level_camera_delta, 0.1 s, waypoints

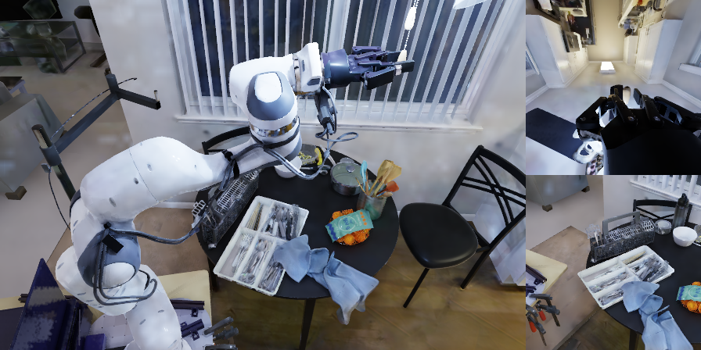R 279 313 670, 99 -13 2, -3 -1 100, 40. Camera 1399, 0 68 73, 100 0 0

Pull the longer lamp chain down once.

R500501499499501499460
